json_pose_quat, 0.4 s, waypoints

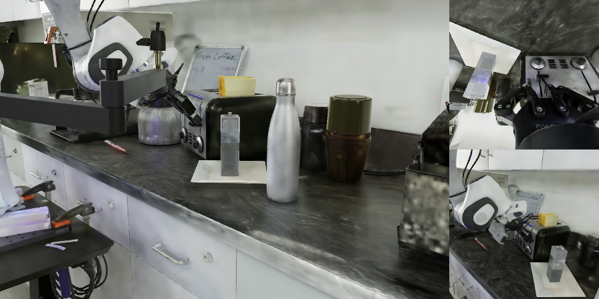R 499 -214 128, 63 -23 -75, 33 94 -1, 31. Camera -230 -1085 332, 67 69 -25, 72 -70 0
{"arm": {"position": [0.499, -0.214, 0.128], "rotation": [0.350, 0.157, 0.921, -0.063], "gripper": 0.031}}

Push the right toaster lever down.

{"arm": {"position": [0.501, -0.216, 0.105], "rotation": [0.351, 0.161, 0.921, -0.062], "gripper": 0.030}}
